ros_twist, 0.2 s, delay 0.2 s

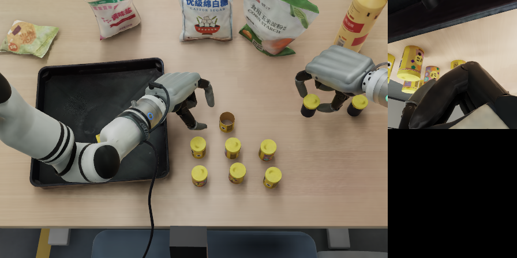R 395 -218 95, -27 34 -90, 70 71 6, 29, tips -19 95 120, -35 120 144, -32 75 86, -48 77 74, -62 75 62. L 384 -11 56, -22 -65 -73, 96 -28 -3, 44, tips 4 90 125, 20 129 145, 21 76 82, 37 80 72, 54 79 61. Camera 6 -17 867, 39 3 -92, 2 -100 -3

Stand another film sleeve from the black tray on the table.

right_twist: {linear: {x: -0.005, y: 0.109, z: 0.014}, angular: {x: 0.01, y: 0.01, z: 0.18}}
right_gripper: {position: 0.021}
right_thumb: {thumb_x: 0.000, thumb_y: 0.000, thumb_z: 0.000}
right_index: {index_x: 0.000, index_y: 0.000, index_z: 0.000}
right_middle: {middle_x: 0.000, middle_y: 0.000, middle_z: 0.000}
right_ring: {ring_x: 0.000, ring_y: 0.000, ring_z: 0.000}
right_little: {little_x: 0.000, little_y: 0.000, little_z: 0.000}
left_twist: {linear: {x: 0.000, y: 0.139, z: 0.012}, angular: {x: 0.53, y: 0.03, z: 0.26}}
left_gripper: {position: 0.049}
left_thumb: {thumb_x: 0.000, thumb_y: 0.000, thumb_z: 0.000}
left_index: {index_x: 0.000, index_y: 0.000, index_z: 0.000}
left_middle: {middle_x: 0.000, middle_y: 0.000, middle_z: 0.000}
left_ring: {ring_x: 0.000, ring_y: 0.000, ring_z: 0.000}
left_little: {little_x: 0.000, little_y: 0.000, little_z: 0.000}
